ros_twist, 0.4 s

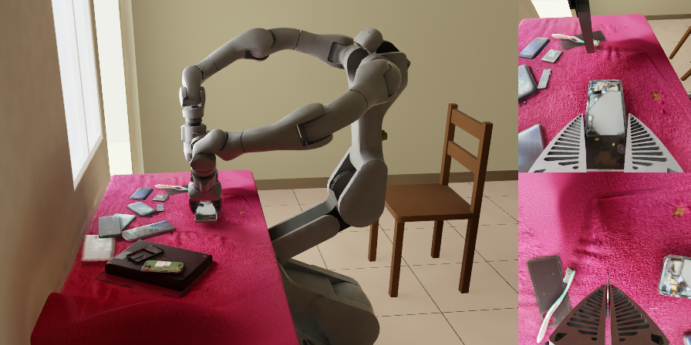R 564 -142 52, 2 -1 -100, -11 99 -1, 3. L 531 43 46, -1 -61 -79, -100 3 -1, 70. Camera 541 1783 808, -10 -93 -34, -99 11 0

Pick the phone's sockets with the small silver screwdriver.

right_twist: {linear: {x: -0.008, y: 0.018, z: 0.024}, angular: {x: 0.00, y: 0.00, z: -0.72}}
right_gripper: {position: 0.000}
left_twist: {linear: {x: -0.010, y: -0.011, z: 0.022}, angular: {x: 0.00, y: 0.01, z: 0.14}}
left_gripper: {position: 0.029}
